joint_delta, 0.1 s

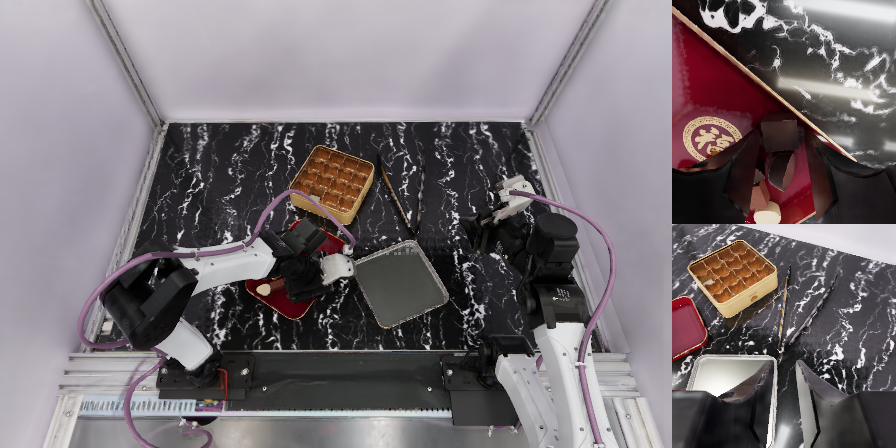R joints -1 32 37 -20 -25 -6, 248 -238 247, 88 41 -25, 43 -90 0, 22. L joints -46 88 44 -27 12 32, 188 93 21, 9 -38 -92, -98 -17 -2, 40. Camera -186 22 938, 52 0 -86, 1 -100 0

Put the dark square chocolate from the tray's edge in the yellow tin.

R500500500500500500499 L501499503491497497493
